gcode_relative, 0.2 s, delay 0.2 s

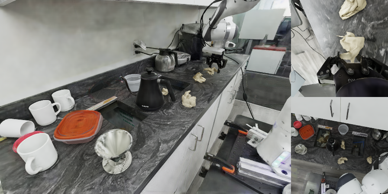R 419 -487 38, 1 0 -100, 97 -24 1, 66. Camera 134 575 402, 59 -64 -50, -75 -66 -4

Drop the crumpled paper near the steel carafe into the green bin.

G91 G1 X-8.2 Y51.5 Z23.1 A0.2 B-0.2 C6.5 S26.0
